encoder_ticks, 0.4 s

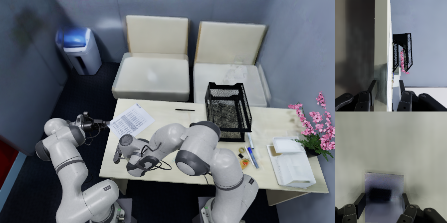R joints 45 30 14 -124 -13 151 -11, 280 174 10, 0 0 -100, 98 -19 0, 63. L joints 33 74 2 -73 -68 74 59, 574 381 5, 12 -99 0, 0 0 100, 40. Camera -143 -1 1271, 54 -3 -84, -2 -100 2
2560,2386,2203,637,1896,3771,1918,63,2421,2893,2075,1222,1278,2895,2724,40

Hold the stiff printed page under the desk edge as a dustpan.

2556,2371,2208,627,1901,3766,1914,45,2423,2893,2073,1221,1276,2896,2726,0
